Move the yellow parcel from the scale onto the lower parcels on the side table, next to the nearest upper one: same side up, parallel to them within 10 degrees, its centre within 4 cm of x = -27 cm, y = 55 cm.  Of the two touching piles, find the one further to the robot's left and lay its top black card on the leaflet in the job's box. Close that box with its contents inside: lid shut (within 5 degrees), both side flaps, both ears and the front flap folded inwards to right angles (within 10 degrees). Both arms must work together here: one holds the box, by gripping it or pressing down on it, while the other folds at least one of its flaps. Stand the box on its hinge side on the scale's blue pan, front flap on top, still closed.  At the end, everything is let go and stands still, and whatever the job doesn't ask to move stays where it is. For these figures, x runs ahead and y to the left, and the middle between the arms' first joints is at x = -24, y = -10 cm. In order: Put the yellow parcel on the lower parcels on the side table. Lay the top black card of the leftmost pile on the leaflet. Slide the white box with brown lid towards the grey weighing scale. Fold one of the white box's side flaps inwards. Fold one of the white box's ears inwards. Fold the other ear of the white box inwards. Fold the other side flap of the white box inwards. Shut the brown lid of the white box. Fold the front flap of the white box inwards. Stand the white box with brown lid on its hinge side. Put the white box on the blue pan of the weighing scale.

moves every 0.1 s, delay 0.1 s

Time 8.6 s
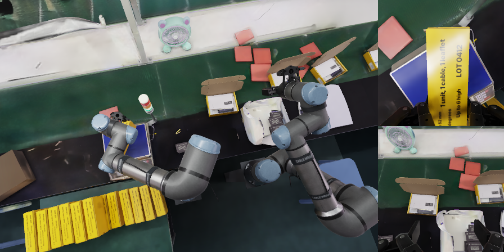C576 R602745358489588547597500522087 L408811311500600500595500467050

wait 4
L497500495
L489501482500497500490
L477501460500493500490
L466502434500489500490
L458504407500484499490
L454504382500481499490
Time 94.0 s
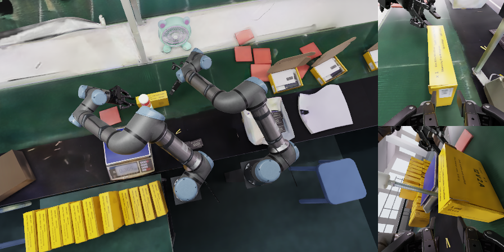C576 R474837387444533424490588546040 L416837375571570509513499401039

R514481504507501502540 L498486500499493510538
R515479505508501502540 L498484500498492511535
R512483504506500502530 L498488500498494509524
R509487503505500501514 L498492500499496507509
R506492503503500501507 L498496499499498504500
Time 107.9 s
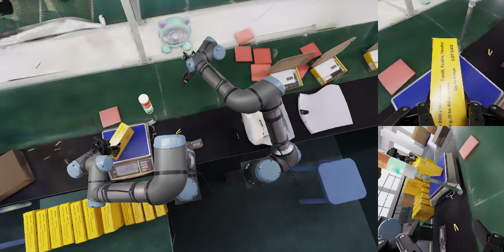C576 R491816391444539427489584553087 L400815305529579555589500453050

L500503500500501500537
L500502500500501500537
L500501500500500500537
L499500500500500500537
L499500500500500500522
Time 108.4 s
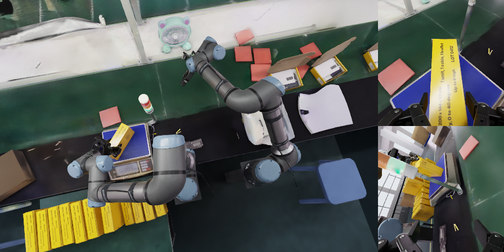C576 R491816391444539427489584553087 L400816305529578555588500453080

L500499500500500500507
L500499500
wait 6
L498495498
L497490496
L496485493
L495481492
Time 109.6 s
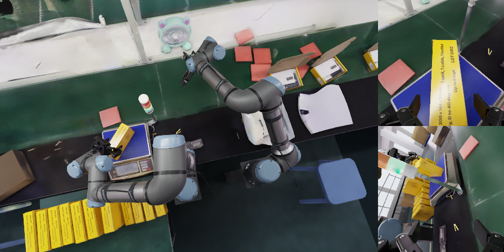C576 R491816391444539427489584553087 L400815305530578554588500453087

L495479491
L495478490
L495478490
L496482492
L495482492
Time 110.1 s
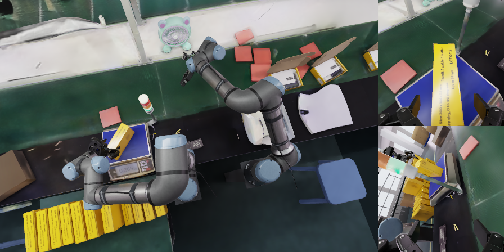C576 R491816391444539427489584553087 L398808302530578554588500453087

L495482492
L495481491
L495480490
L495479490
L495478490
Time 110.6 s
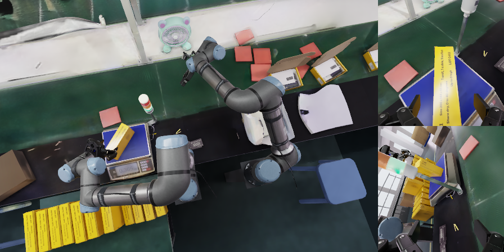C576 R491816391444539427489584553087 L397803300530578554588500453087

L494478490
L495482492
L497488494
L498493496
L499496498
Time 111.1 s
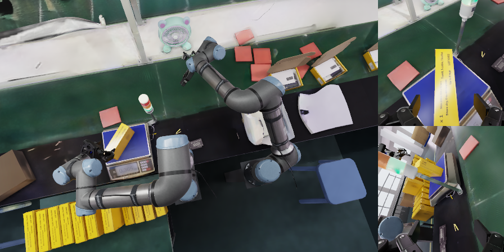C576 R491816391444539427489584553087 L396797297530578554588500453087

L499498499
hold
hold
hold
hold
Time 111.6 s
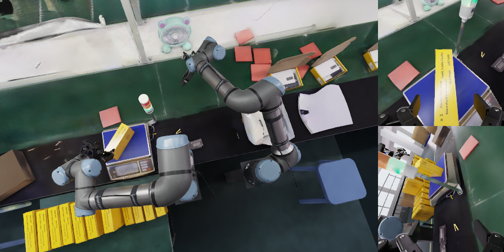C576 R491816391444539427489584553087 L395797297529579555588500453087

hold
hold
hold
hold
hold
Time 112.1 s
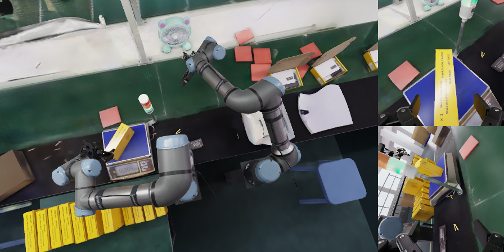C576 R491816391444539427489584553087 L395797297529579555588500453087

hold
hold
hold
hold
hold
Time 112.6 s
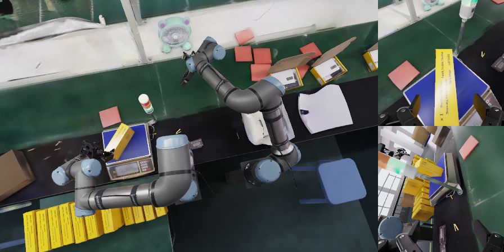C576 R491816391444539427489584553087 L395797297529579555588500453087

done
